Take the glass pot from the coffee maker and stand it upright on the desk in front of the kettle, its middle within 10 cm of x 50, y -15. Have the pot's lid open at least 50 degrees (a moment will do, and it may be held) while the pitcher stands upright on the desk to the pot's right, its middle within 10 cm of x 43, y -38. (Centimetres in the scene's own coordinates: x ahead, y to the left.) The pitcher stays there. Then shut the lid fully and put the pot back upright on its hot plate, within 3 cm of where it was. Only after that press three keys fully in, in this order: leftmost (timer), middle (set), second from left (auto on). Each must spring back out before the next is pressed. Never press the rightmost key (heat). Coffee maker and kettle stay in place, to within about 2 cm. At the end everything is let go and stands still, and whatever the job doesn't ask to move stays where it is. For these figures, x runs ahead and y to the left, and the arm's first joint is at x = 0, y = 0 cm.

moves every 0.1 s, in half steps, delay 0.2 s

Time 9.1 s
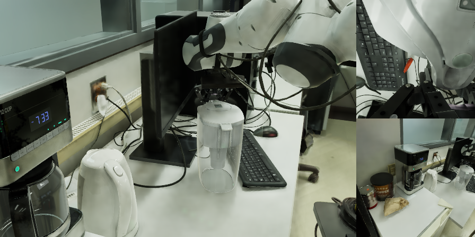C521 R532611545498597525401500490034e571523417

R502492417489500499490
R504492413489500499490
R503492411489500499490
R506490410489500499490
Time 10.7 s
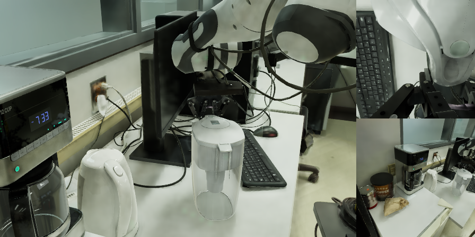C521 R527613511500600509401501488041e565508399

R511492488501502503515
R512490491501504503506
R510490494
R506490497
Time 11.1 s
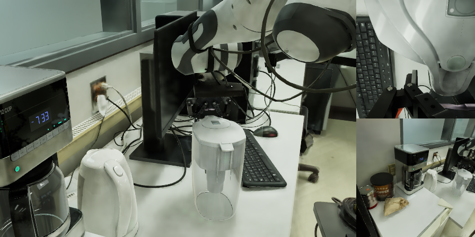C521 R528613509501600508401501489066e565507397

R502494501
R500498504
R499502506
R499504506
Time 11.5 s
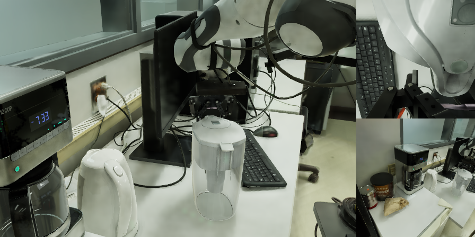C521 R529611508500600508401501490065e566505396

R497504505
R497474505
R497446505
R497406496
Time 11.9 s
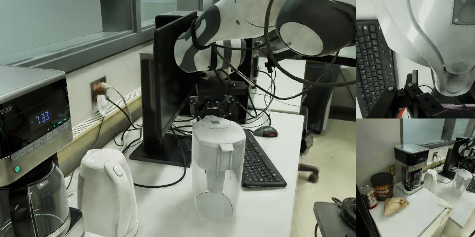C521 R529611508500600509401501490065e566504396

R496376482497498501500
R499366447496494500500
R502370417494490499500
R506388387492488498495
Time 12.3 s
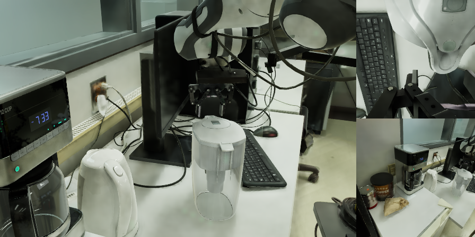C521 R528597509499599512401500489065e568499391

R508406368492486498495
R510418364492486498494
R512424365492486498500
R512436386493488501500
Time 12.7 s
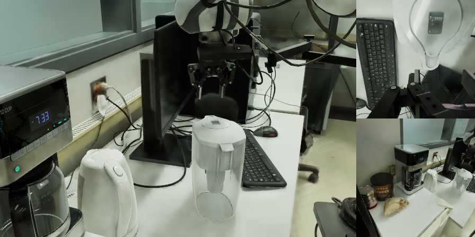C521 R527581495499599512402501482060e574487381

R511444404493490501500
R510462439495494502500
R508474468
R508484489
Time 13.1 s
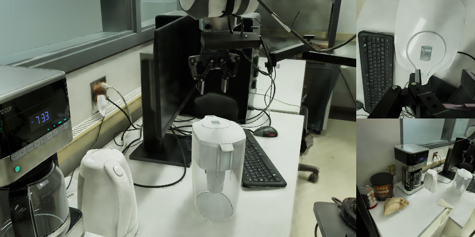C521 R528573480498600510403501476058e582478371

R507486499
R503486504
R500484504
R498484504
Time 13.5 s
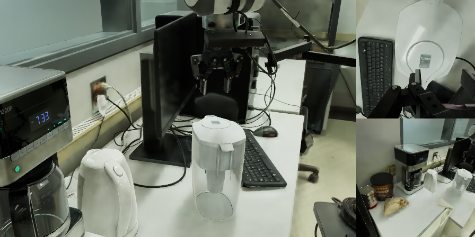C521 R529573478498600508403500476058e585476370

R496486503
R496488503
R496492503
R496496503
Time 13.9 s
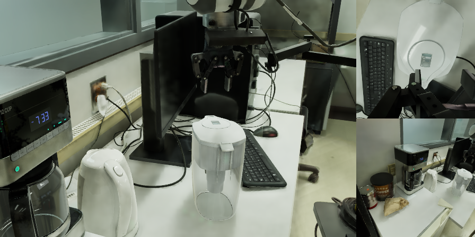C521 R529571478498600508403500476058e585475370

hold
hold
hold
hold
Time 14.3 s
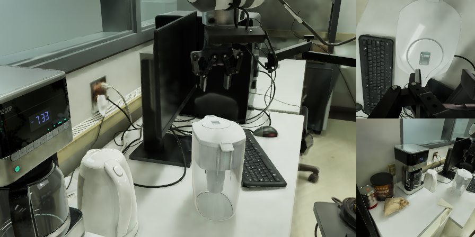C521 R529571478498600509403500476058e586475370

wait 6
R500504500499498497500e496504500
R498506495501492494500e496502500
R497512489503484490500e496502498
R494516481503474486500e499500497
R493522471504462480500e501500494
R488524464504450475500e502498492
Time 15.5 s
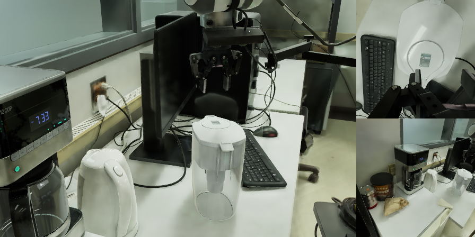C521 R528572477502600509404505471058e585476370

R484526455506440472500e506496489
R478526449507430470500e508494486
R470524443506420467500e513490484
R464522437507412465500e516488484
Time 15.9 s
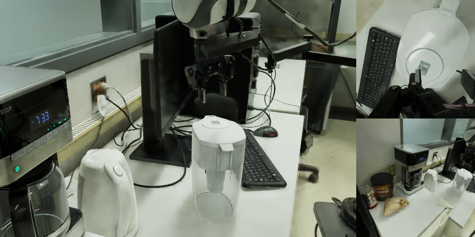C521 R527576471516598515417521449058e584476368

R457520433507404463500e520486484
R448516428508396461500e525482484
R440514422506390460500e529480484
R431512413507386458500e534478484
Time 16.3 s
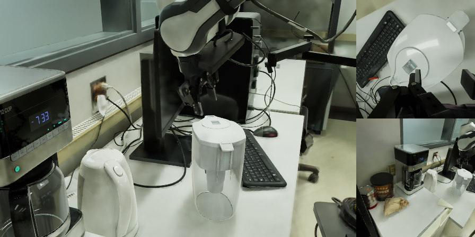C521 R521579463529591530454541422058e583477365

R424508404508382456500e535476485
R416504395509380455500e538476484
R409500382509378455500e538476484
R404496371510378453500e540476485
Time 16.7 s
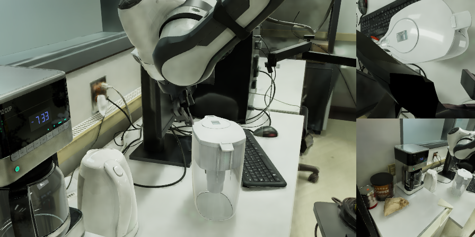C521 R508579452528579555513553416058e584476361

R401492360512378452500e540476485
R402490349515378451500e541476488
R406488338519380453500e541476488
R412488327521384452500e542476489
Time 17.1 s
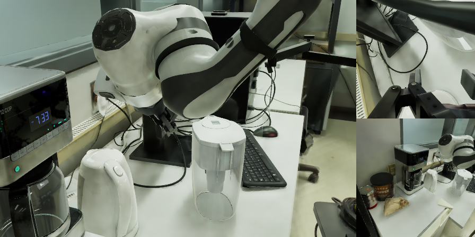C521 R490576434508566575569550448058e587475357

R420488320525388454500e541476491
R430486314526392457500e541476492
R442486314526398460500e541478495
R456488317527406462500e540478497
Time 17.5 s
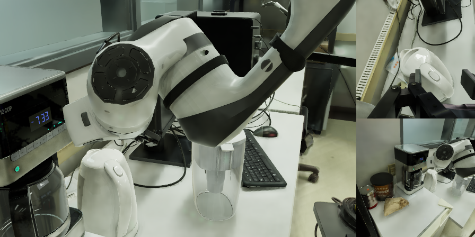C521 R473572409476554581593536503058e590474354

R468490324528412465500e539478499
R480492335528420470500e537480499
R493494349526428473500e536482501
R503498365522438476500e533482502
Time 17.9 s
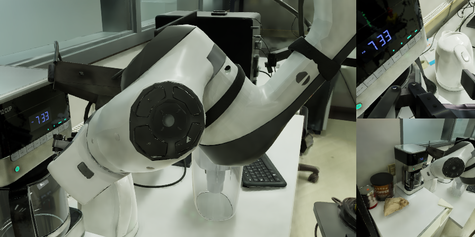C521 R463568382449544574586518548058e592473351

R512502386519448478500e529484505
R518506412515460481500e527484505
R522510439509470484500e523486508
R525514461503480486500e520488509
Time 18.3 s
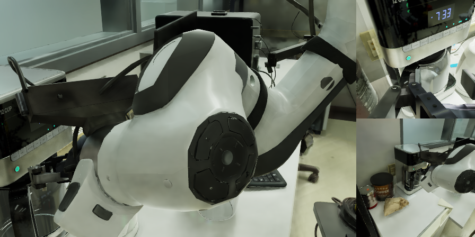C521 R459566365434539564571506570058e594472350

R528518479500486487500
R529518484498490487500
R528518486498490487500
R528518486497492489500
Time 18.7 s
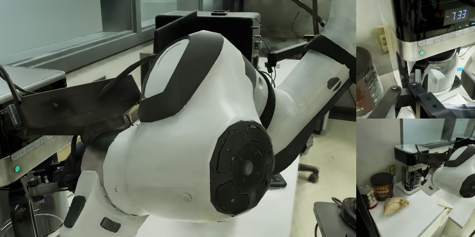C521 R459565362432538562568502573058e595472350

R528520486497492489500
R526516489496494491500
R520510493498496495500
R513502498
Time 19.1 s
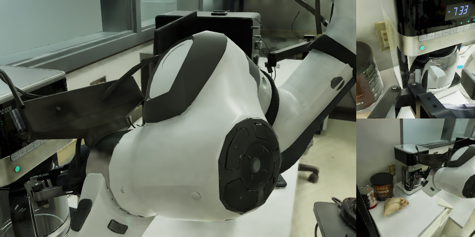C521 R461567360431541560566501575058e596471350

R504500500
hold
R495500502
R495500502
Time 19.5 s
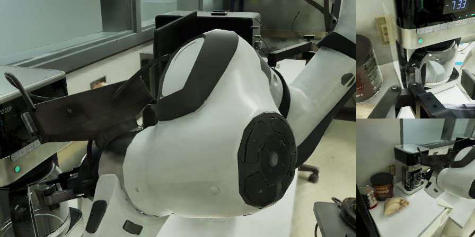C521 R463567360431542559565500576058e598470351

R495502502
R496502500
R494502499
R494502499
R494502499
R494502499
R481508497502510501500
R469516494504520502500
R456524492505532503500
R447532489509540505500
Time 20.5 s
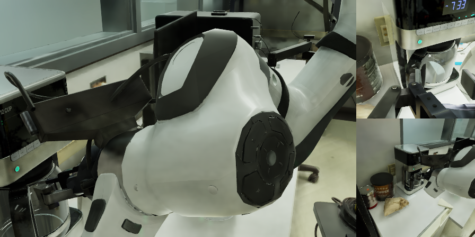C521 R462567360432542560567501574058e596472349

R441538484509542505500
R436542484511544506500
R436544488510546503500
R434544492510546503500
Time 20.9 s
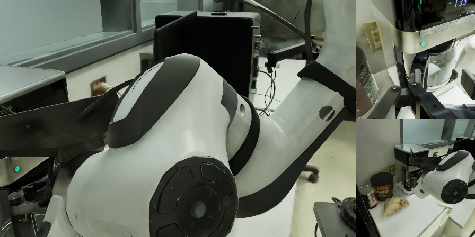C521 R456571359443539573579501561058e587480342

R434546517508538502500
R437548541506528501500
R454540543503520499500
R465534556501514498500
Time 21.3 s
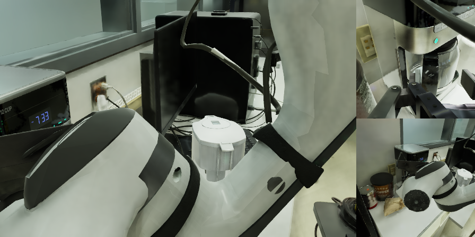C521 R447576359456534583588501547058e576492335

R476526553501512498500
R480524549499508497500
R486520534499506497500
R487520529
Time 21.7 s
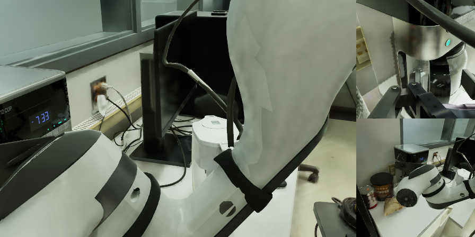C521 R442580367459533585590501543058e571498335

R487520525
R488520523
R488520523
R489518521
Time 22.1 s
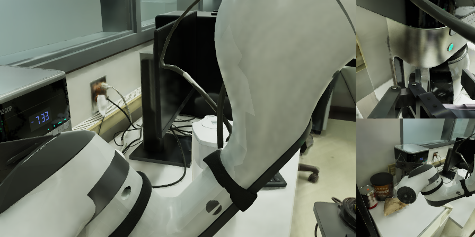C521 R441581371460533586591500542058e569500336

R489516521
R489516521
R489516521
R489514517
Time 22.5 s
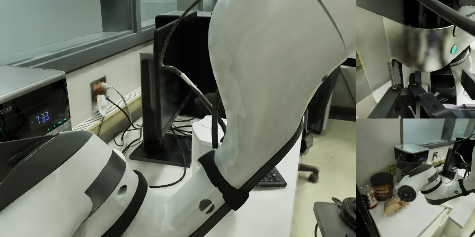C521 R440582373460533586591500542058e568501337

R492512511
R494510506
R495510504
R495510504
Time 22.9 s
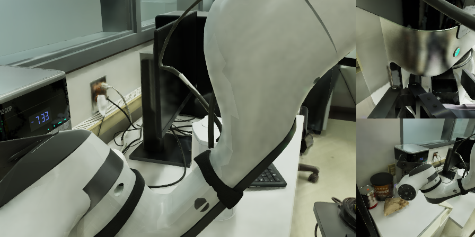C521 R439583375460533586591500542058e567502337

R495510504
R497510505
R498508504
R500506500
R501504498
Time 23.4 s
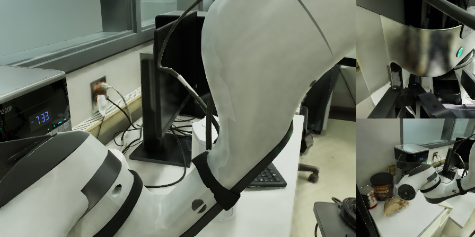C521 R438584376461533586591500542058e567502338

R502502496
R504500497
hold
R504500500
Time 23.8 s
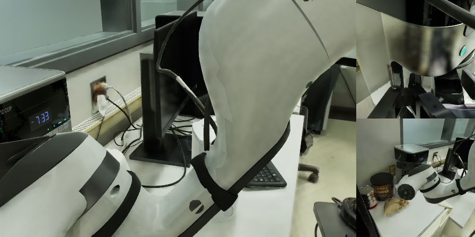C521 R438584375461533586591500542058e566503338

R504500502
hold
hold
hold
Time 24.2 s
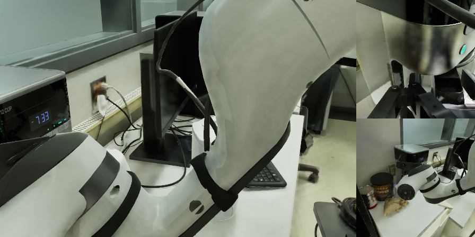C521 R438584376461534586591500542058e566503338

hold
R503498499500500500460
R503498499500500500460
R503498499500500500460
R503498499500500500460
R503498499500500500464
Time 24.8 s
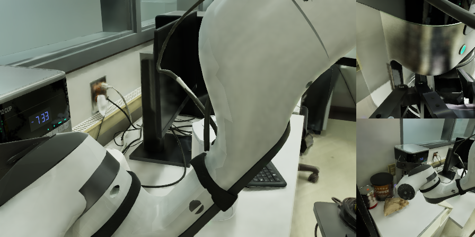C521 R438584376461534586591500542036e566503338

R503498499500500500469
R503498499500500500469
R503498499500500500469
hold
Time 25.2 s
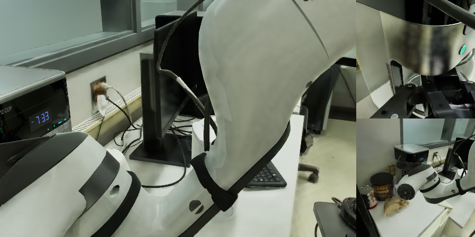C521 R438584375461534586591500541031e566503338

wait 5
R503490499
R503480499
R503480499
R502480501
R501482503
R500482504
R500484504
R498486504
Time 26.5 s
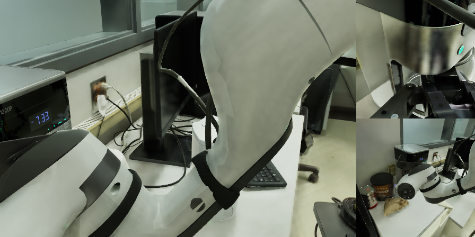C521 R438584375461535585591500541031e567502338

R498490504
R498494504
R498496504
R498496504
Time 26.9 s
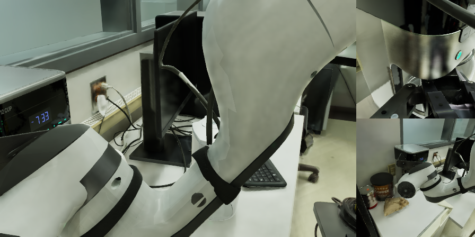C521 R439583375461535585591500542031e567501338

R498496504
R498496504
R499496502
hold
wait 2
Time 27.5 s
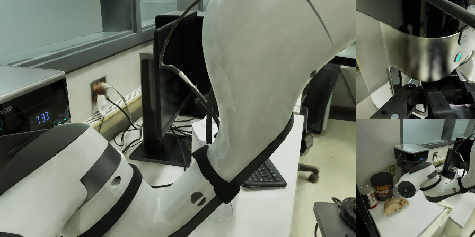C521 R439582376461535585591500541031e567501338

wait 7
R511500497
R524500493
R550498484
R571494477
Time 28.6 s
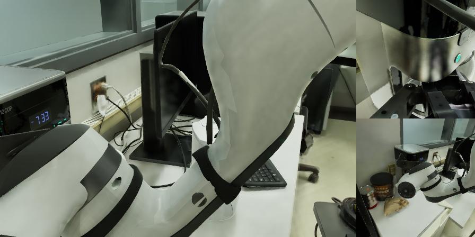C521 R439582375461534586591499542031e568500338

R592492473
R604490472
R594490478
R597492480
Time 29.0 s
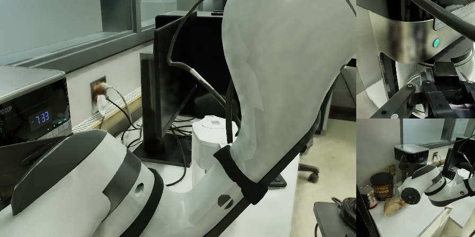C521 R448582371461533586591498542031e572496336

R599492481
R604494479
R585494482
R587492481
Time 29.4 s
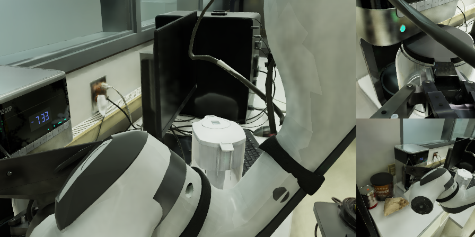C521 R461582367461533586591498542031e579488335

R589492482
R599494481
R583494486
R583494502495498502490
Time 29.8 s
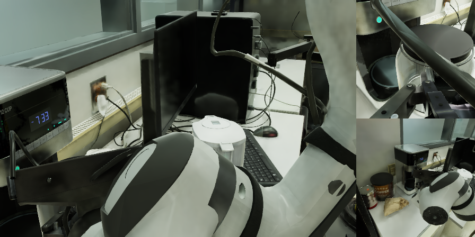C521 R472582365461533586591498542031e586483336

R584492521496494503490
R592492536496492503490
R576492532494494503490
R577494539494492503490
